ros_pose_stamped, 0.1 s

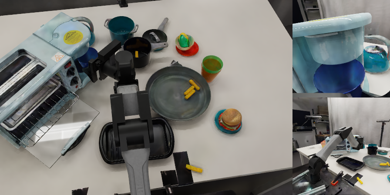R 622 134 77, 65 75 -7, 74 -65 -13, 62. Camera 3 8 830, 51 -8 -86, -13 -99 1
pose: {position: {x: 0.6215, y: 0.1343, z: 0.0767}, orientation: {x: -0.684, y: -0.258, z: -0.600, w: 0.325}}
gripper: {position: 0.0623}

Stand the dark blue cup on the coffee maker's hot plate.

pose: {position: {x: 0.6283, y: 0.1382, z: 0.0670}, orientation: {x: -0.698, y: -0.244, z: -0.591, w: 0.322}}
gripper: {position: 0.0521}
